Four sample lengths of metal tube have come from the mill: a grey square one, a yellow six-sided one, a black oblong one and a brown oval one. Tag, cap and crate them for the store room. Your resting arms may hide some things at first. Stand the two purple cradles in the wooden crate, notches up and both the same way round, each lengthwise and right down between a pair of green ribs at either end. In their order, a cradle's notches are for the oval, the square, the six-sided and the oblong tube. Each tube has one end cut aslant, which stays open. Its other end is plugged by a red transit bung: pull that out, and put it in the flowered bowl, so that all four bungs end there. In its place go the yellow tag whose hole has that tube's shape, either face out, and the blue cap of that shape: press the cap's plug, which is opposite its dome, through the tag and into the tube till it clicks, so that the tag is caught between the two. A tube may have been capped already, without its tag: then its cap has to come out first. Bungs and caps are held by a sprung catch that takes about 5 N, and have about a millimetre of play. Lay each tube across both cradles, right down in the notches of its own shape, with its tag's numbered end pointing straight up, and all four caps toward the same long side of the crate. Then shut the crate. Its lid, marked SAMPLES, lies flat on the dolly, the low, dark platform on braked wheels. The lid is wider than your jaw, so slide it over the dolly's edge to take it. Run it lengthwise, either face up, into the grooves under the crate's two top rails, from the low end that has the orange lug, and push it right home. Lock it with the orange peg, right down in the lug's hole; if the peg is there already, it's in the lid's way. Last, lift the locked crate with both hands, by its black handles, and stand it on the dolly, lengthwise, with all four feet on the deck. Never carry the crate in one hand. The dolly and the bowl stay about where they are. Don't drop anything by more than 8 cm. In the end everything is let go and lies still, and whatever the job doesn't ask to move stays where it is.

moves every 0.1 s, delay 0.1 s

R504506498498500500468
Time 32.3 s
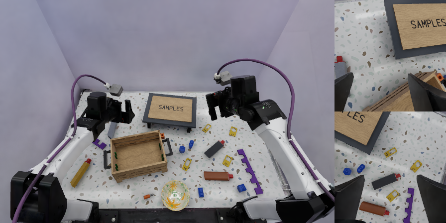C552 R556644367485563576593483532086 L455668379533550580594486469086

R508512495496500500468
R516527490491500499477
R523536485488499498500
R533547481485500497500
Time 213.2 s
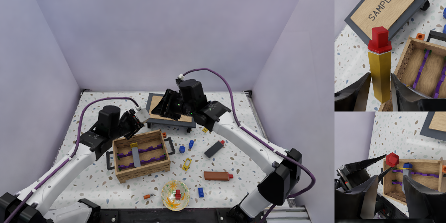C552 R491646362433549556569569523041 L473666361554550568558537428030

R500502499 L514482503505503493490
R500502499 L513482503505503494490
L513483503505503494490
L512484503505502495490
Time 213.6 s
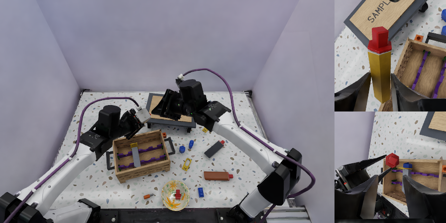C552 R491646362433549556569568523041 L474665361555548568558537427030

L509488502504502496490
L505494501502501497490
L501497501
hold
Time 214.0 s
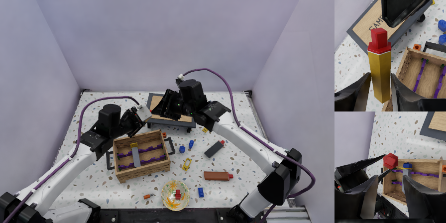C552 R491646362433549556569568523041 L477662362559543569558537427030

L498501500
L498502500
L498502500
L498502500
L498502500
L498502500
L498502500
L498502500
L499502500
L499502500
L499502499
L499502500
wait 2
R498502502
R496503504
R491505507499499499500
R488508510
R487507511
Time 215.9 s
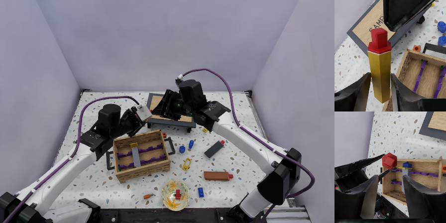C552 R491648363433550555570568522041 L477661362559543569558537427030

R488504510
R490497509501500501500
R489493509
R489494510501500501500
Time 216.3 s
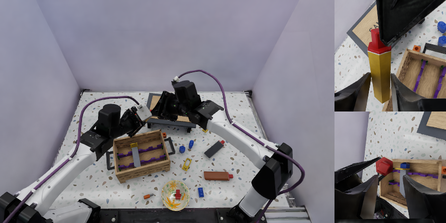C552 R489652364434553553571567521041 L477661362559543569558537427030

R491495508
R492497508
R493498507
R494497506
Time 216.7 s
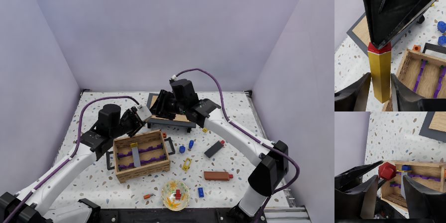C552 R487652366434553553571567521041 L477661362559543569558537427030

R494496505
R495495504
R495494504
R496494505
R496493505
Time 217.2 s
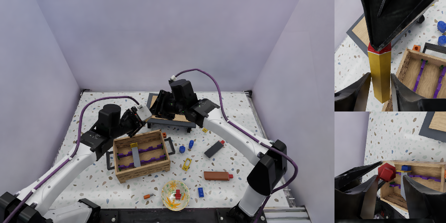C552 R486653366434554553571567521041 L477662362559543568558537427030

R496494504
R498496503
R499499501
hold
